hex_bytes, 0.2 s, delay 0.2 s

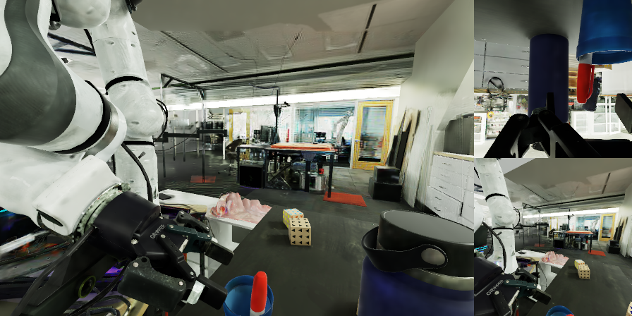R -16 178 224, 89 45 -7, 8 0 100, 66. Camera 316, 0 12 99, 100 -1 0

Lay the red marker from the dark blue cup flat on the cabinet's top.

82282D89F7F4805823735
